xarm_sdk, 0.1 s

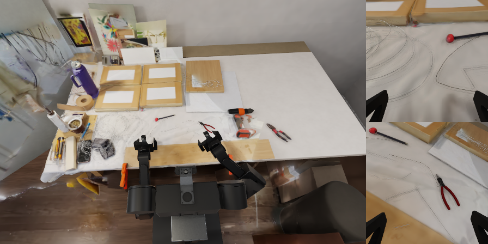R 395 -150 153, 84 27 -47, 43 -86 28, 99. L 446 242 66, 92 2 -38, 1 -100 -3, 99. Camera -182 20 1208, 55 -2 -83, -6 -100 -1
right.set_servo_cartesian([394.7, -149.6, 153.0, 149.3, -56.7, 52.9])
right.set_gripper_position(844)
left.set_servo_cartesian([446.4, 241.7, 66.0, -175.6, -67.5, -3.2])
left.set_gripper_position(845)

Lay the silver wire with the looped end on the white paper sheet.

right.set_servo_cartesian([444.7, -110.8, 122.5, 147.8, -48.9, 61.0])
